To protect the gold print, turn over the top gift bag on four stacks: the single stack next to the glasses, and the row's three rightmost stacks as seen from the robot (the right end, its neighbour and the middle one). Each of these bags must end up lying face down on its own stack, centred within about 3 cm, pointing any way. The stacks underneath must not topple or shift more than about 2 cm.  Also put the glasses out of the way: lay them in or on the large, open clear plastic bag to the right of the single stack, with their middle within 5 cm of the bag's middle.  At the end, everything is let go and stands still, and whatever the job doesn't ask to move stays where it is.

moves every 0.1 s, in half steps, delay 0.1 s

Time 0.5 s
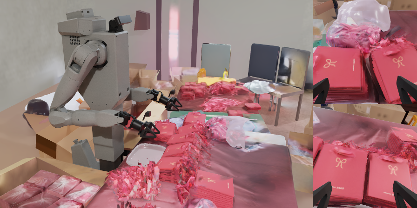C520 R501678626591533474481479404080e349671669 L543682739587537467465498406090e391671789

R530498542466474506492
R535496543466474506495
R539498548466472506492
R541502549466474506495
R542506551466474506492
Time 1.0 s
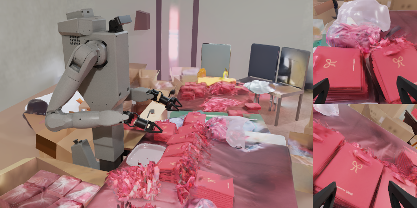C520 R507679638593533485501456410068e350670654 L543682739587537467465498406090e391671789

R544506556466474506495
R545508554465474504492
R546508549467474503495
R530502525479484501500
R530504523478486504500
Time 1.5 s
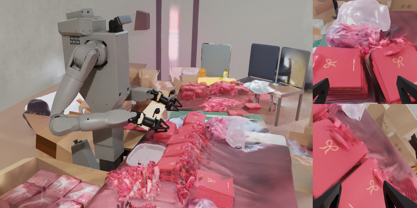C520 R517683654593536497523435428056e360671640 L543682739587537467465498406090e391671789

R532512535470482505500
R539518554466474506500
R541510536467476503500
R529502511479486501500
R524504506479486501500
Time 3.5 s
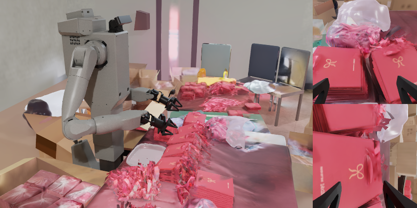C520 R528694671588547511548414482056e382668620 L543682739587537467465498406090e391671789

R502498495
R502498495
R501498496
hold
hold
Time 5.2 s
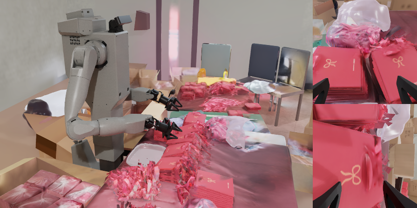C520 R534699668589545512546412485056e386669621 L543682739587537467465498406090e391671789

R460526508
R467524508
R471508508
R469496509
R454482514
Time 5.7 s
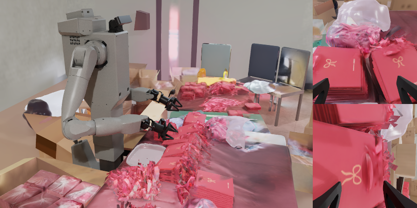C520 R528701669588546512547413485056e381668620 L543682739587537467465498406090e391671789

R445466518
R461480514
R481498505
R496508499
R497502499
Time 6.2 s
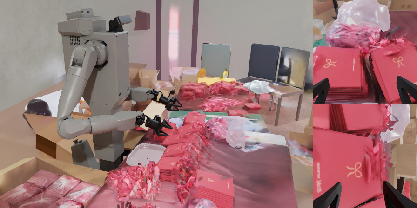C520 R520696672588546512548414485056e375666618 L543682739587537467465498406090e391671789

hold
R481512511
R462524524
R444538529
R436544528
R452550513
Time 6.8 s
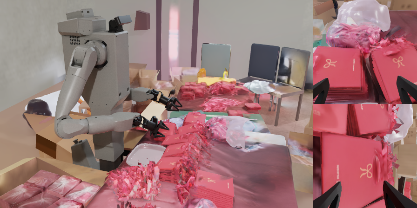C520 R514700675588547512548414485056e371666620 L543682739587537467465498406090e391671789

R468558505
R490542502
R506520498
R526508497
R542512493
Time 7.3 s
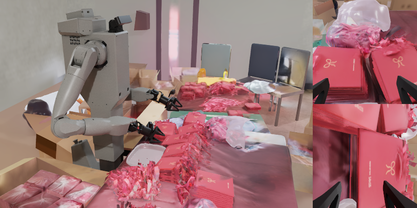C520 R509710676587548512549414485056e367666621 L543682739587537467465498406090e391671789

R546514487
R545512488
R533494492
R525476497
R508452499
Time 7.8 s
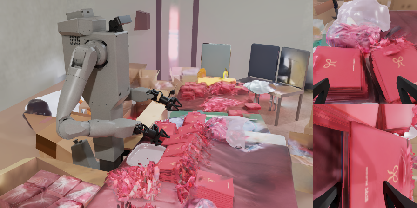C520 R517713673587548512549414486056e372668623 L543682739587537467465498406090e391671789

R495438504
R491434505
R496440499
R499442498
R502440499
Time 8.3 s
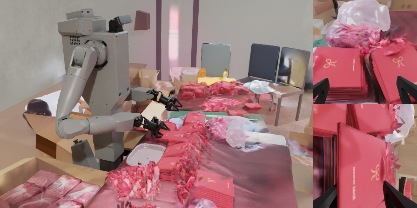C520 R516698675587548512549414485056e373666620 L543682739587537467465498406090e391671789

R508436497
R512434493
R518436491499500498481
R521436493499500498481
R515456495499500498472
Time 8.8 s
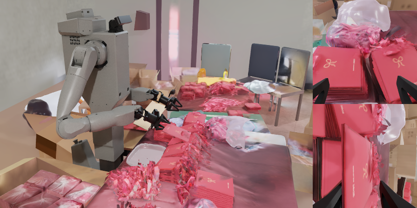C520 R518686674587548513550415485040e375665617 L543682739587537467465498406090e391671789

R508478497499500496483
R502496499499500498474
R499500498500500500485
hold
hold
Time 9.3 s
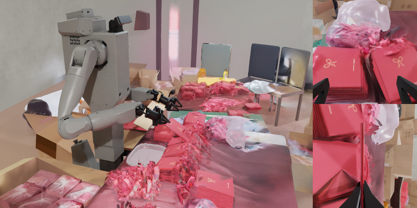C520 R520681674588547512548414485003e377665616 L543682739587537467465498406090e391671789

R496480501
R494460502
R497442503505500515498
R504434501510502528498
R518422498511502530498
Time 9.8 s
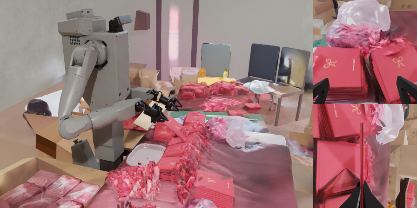C520 R516676674579560514561423483003e382664614 L543682739587537467465498406090e391671789

R526420497511502526498
R524438502513502529498e591508510
R524448502513502529498e590510519
R525458506513502531498
R529464502513502531498
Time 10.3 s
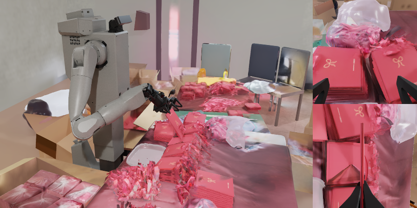C520 R519665674561577519578443475003e400664613 L543682739587537467465498406090e391671789

R535464496511502530498e595492510
R534466494512502532498e591488512
R534474500514502533498
R535478498513502531498
R534482494512502532498
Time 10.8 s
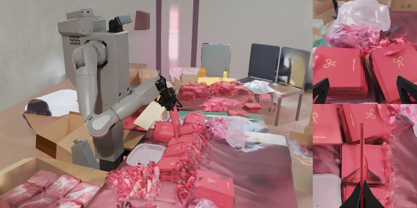C520 R525660672533590528592477469003e423660613 L543682739587537467465498406090e391671789

R533488497512502534498e577448472
R533498497515500535498e571444468
R535504490513502536498
R538514476510504535498
R534524483510502533498e555440469
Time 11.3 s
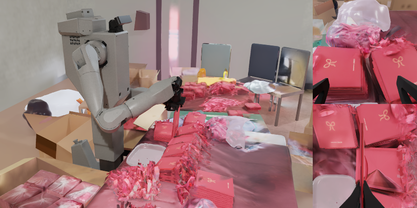C520 R532662672503592539594510468003e438650608 L543682739587537467465498406090e391671789

R526528489509502531498e547450477
R526522484506504523498
R525512487506504517498
R514512497507500514498e524472491
R508510505506498511498e524470489
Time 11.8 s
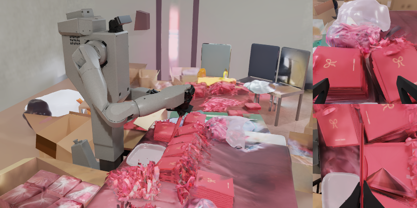C520 R536670669485588545589532467003e445642605 L543682739587537467465498406090e391671789

R510506498503500508498
R514502491503502508498
R512506493503500509498
R507508502503500509498e521468488
R506504511505498507498e521462482
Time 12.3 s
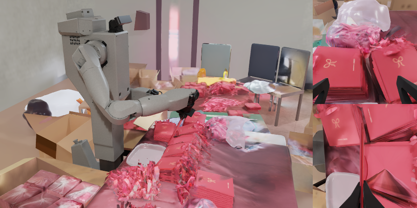C520 R537674670476584549585542469003e449638604 L543682739587537467465498406090e391671789

R508492499
R514484486
R507492491
hold
hold
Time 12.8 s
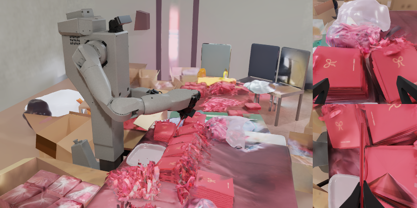C520 R538673670475583550585543470003e452634603 L543682739587537467465498406090e391671789

hold
R510510498499500498509
R519522495
R534532488e525482506
R545534490e538472510
R556538478
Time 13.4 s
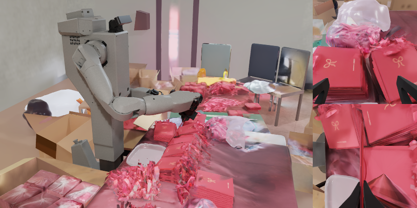C520 R541677669474582551585545471004e454633604 L543682739587537467465498406090e391671789

R559540474494502496500
R552552479494502496509
R543552484494500496500e531486521
R534542488494500494509e525480510
R525534487494500496500
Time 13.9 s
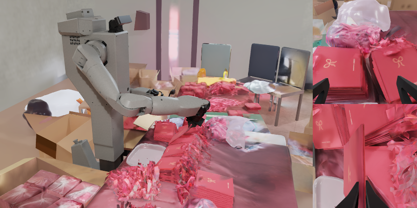C520 R551686666473582551584546471010e462630609 L543682739587537467465498406090e391671789

R525532487494502496509
R521538488494502496500
R516532492494500494500e510492505
R512530491494500496509e511488500
R514524491
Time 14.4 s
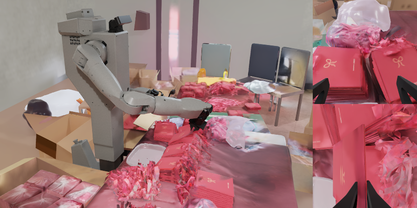C520 R554691665474582551584545471013e465628611 L543682739587537467465498406090e391671789

R517516488497500497514
R518516491497500497512
R510510498499500498507
R506502504e509488501
R502498506e506488498
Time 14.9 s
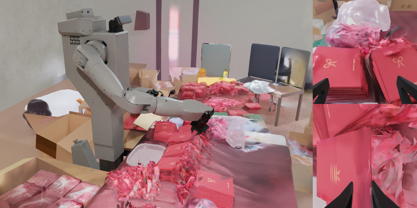C520 R557695662476584549585543469024e467628612 L543682739587537467465498406090e391671789

R503494501
R506492500
R504494501
hold
hold
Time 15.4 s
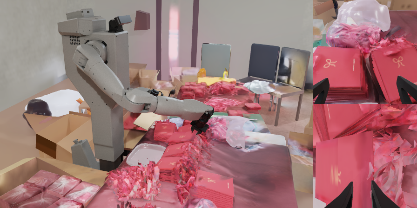C520 R557694663476584549585542469024e467626611 L543682739587537467465498406090e391671791

hold
R508476497500500500507 L497498499508506497500
R515452495498500501507 L497494497514512493500
R510442492493500486508 L491492493524520489492
R505444492485502469500 L484492491529526485492
R482460481481502466506 L475494484529528485491
R467478467482502468500 L470498481531528487500
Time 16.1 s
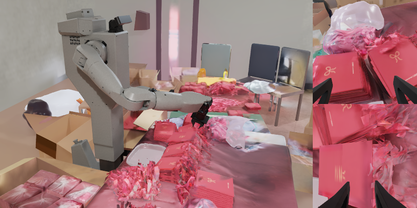C520 R559681663491590542591525467035e463622604 L540680736585536460452519415080e394669803

R455492463482502468506 L464500472531526487492
R448500461482502468505e416500433 L461500467529528485495
R441504462482502468507e411502436 L456502467529528485492
R440504458482502468505 L454506466529528485495
R435510455482502468506 L451508465529526485492
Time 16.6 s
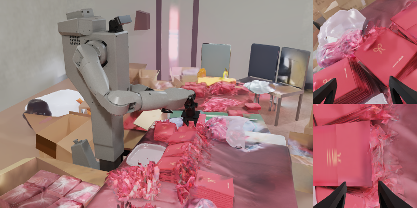C520 R551679656517594528593493464043e446622590 L531681729580537452439543433068e399664819

R430518453483502470500 L450510463529526487495
R426524454481502471506 L450512463531526487492
R427528452481502471505 L452512462531526485495
R429530456483502470505 L455514463529528485495
R431532455482502468500 L459510464529528485500
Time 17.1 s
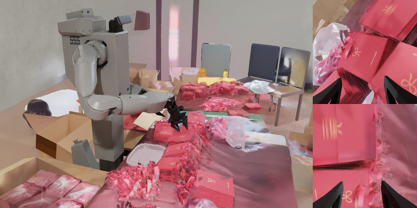C520 R536681644549587511584457467052e421624579 L516685717571542443433566465055e407659832

R432536459482502468500 L465512468531526485500
R436538464483500472500 L468512471529524485500
R454530478491500486500 L485506482516514490500
R463526481491502486500e448512502 L491506488516514490500
R473520484488502479500e451516505 L486512486519516489500
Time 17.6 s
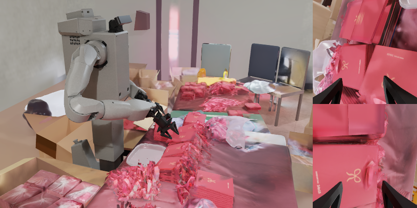C520 R526687637566575501573437473053e403625576 L509688711565547440436577490054e417656838

R469524486487500477500 L484512485520518491500
R457544492491500488500 L495512493516514492500
R471532491491502488500 L498512494514512491500
R486518490493502486500 L499512496514512491500
R487518492493500488500 L494512496512512493500
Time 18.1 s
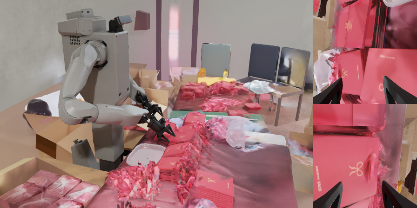C520 R521690635580560494558421480053e394628577 L505692708561551439443581510054e425655841

R487518492493500492500 L499506498511508494500
R487520494492500490500 L502508499511508494500
R490520495493502486500e479522514 L499512498512512493500
R489522500494502489500e480524516 L503512501513510495500
R487522505 L505504502508504497500
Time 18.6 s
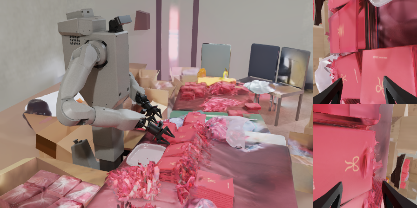C520 R520692631586550489548414485053e391629578 L504695708558554439448582523054e430654842

R492512507 L506498500
R499502503
hold
hold
R520502497 L528510501
R538504493 L555522504
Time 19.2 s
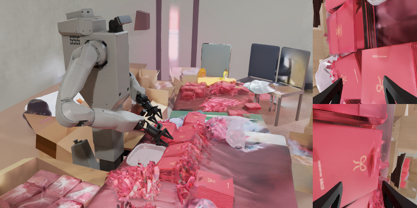C520 R520694632586551490549414485053e391632580 L505695708558555440448582524054e433655842

R552504490 L574530505504498499500
R543508491 L555526506
R530516494 L526524501
R509528497 L499526503
R497532499 L485532505
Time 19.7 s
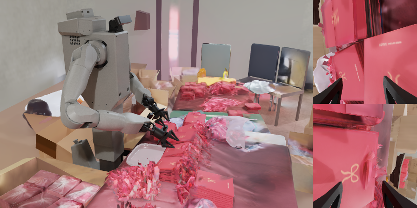C520 R528697630586550489548414485053e394635582 L517701709560554441450583525054e436656840

R482528502e481514511 L470522506
R468526505e471512508 L458516507
R455532510 L448516508
R450534509 L445514507
R456530507 L457512509
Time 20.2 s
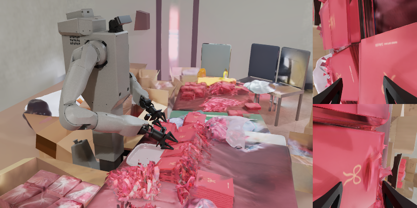C520 R524699632587547490546412486053e391637583 L510702710560553440450583524054e432655841

R465526502 L465512508
R469508503 L474496505
R466494506 L477482502
R463490505 L470476500
R470490505 L467476501
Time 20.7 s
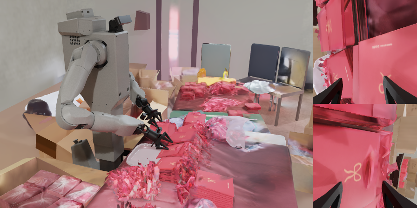C520 R518699634587549490547413486053e387635582 L504700710560554441449583525054e429654843

R474496503 L465484502
R477498502e477498502 L469490503
R481500500e478500504 L477492502
R480504503 L482492502
R481506505 L482494502
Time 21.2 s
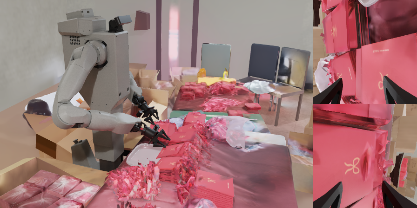C520 R514697634586549490547413485053e384634582 L498697710559554441449582525054e427652845

R484502502 L484494502
R485500499 L484494502
R487500498 L486494503
R489504500 L488498502
R493506498 L492500503
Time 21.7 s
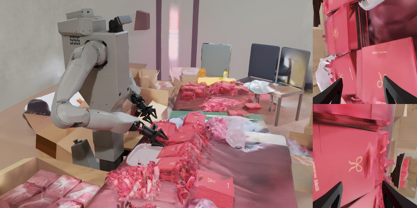C520 R512696635586550490548414485053e383633582 L495695710559554441449582525054e426651845

R493506498 L496502501
R495506498
R495506498
R495504498
R496502499
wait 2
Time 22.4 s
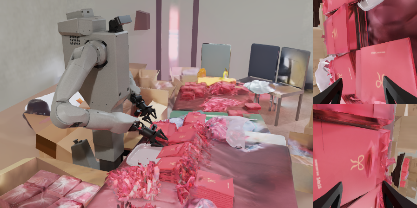C520 R512697635586550490548414485053e382633582 L495695710559555441449582525054e425650846

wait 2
R484512510 L474510510500496500500
R468524522 L445520520500494500500
R470524522 L446522515
R463532520 L455534512
R461532514 L471538513
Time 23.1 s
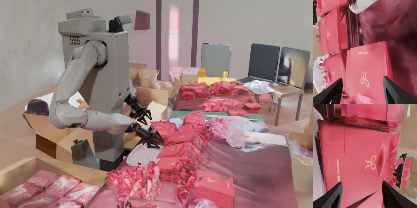C520 R505701638585551490549414485053e379634583 L485699713560555442447582524054e420648847

R467544510 L488546513e470500494
R474562510e477528525 L498550511e478504491
R498542501e487528524 L529540502
R511520502 L551534499
R529512498 L559524498
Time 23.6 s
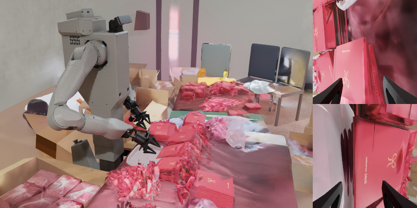C520 R500711639585551490550415485053e376638586 L487710716559556443447581525054e417649847

R545512490 L550516497
R550512484 L533494492
R547508489 L526478489
R538492493 L517450483
R528476496 L514430480
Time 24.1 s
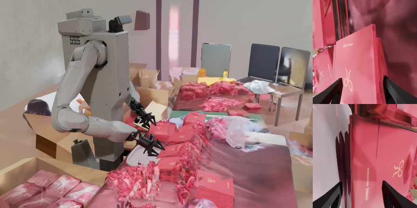C520 R508715636585551489550415485053e379641588 L494708715560556443447581525054e421651845

R511448500e492490495 L507418478497498497483
R497430503e481480488 L503416480497498497483
R486428503 L502448487497500499472
R482440504 L504476492499502498482
R495436498 L504500501502500499474
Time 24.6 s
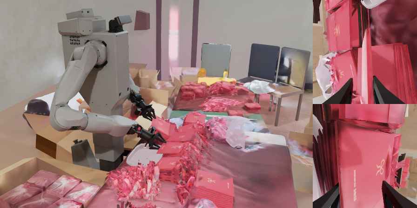C520 R508701638586551490549414485053e379638585 L495693711561555442448582523015e423651845

R507428495 L502500499500500500485
R518424491499500496484e498482488 L504500499500500500495
R524422489499500496484e501486491 L502500499500500500495
R515452495499500498472 L500480500499500498495
R500490500501500502483 L496462501
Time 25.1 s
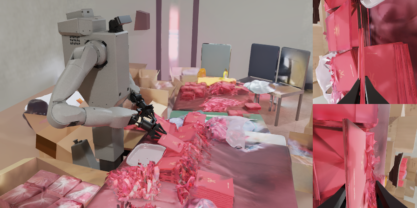C520 R511684637586549490548413485027e378633582 L495693711561555443448582523006e423652845

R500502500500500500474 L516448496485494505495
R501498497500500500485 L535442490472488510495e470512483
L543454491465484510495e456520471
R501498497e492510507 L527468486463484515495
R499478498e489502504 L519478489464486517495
